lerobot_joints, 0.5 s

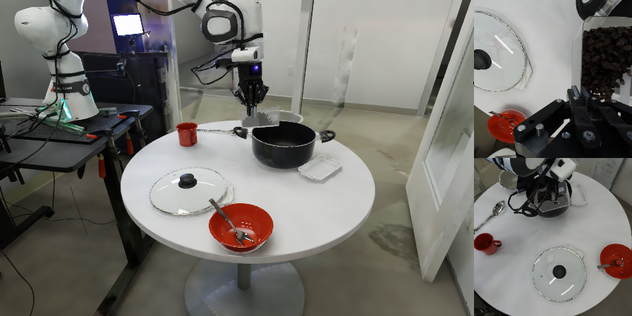R joints -6 40 0 -90 -9 135 51, 722 -87 225, 8 -10 -99, 77 64 -1, 3. Camera 838 -971 549, -16 86 -48, 98 19 0
{"j1.pos": -6.0, "j2.pos": 40.3, "j3.pos": 0.4, "j4.pos": -89.8, "j5.pos": -9.0, "j6.pos": 135.1, "j7.pos": 50.8, "grip.pos": 3}

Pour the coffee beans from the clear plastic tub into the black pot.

{"j1.pos": 3.8, "j2.pos": 38.6, "j3.pos": -6.2, "j4.pos": -93.9, "j5.pos": -13.9, "j6.pos": 140.9, "j7.pos": 71.5, "grip.pos": 0}
